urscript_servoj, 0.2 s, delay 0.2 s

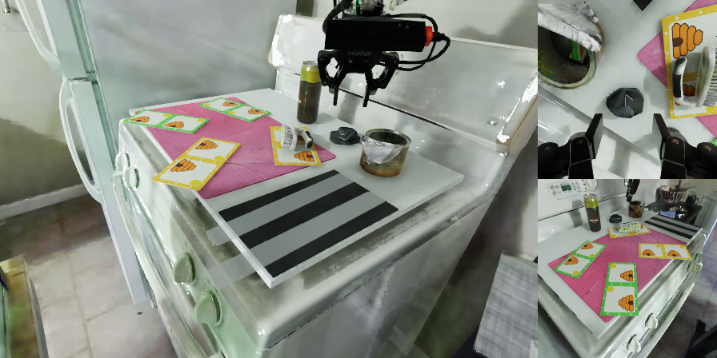R joints -5 21 2 -90 11 125 -52, 731 -14 170, 25 16 -95, -66 75 -5, 53. Camera 242 -375 348, 53 66 -54, 79 -61 4
servoj([-0.0927, 0.3585, 0.0289, -1.5623, 0.1958, 2.1802, -0.9014])
rq_move(101)

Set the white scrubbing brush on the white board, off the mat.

servoj([-0.1365, 0.2127, 0.1498, -1.9121, 0.4897, 2.3392, -1.3176])
rq_move(0)
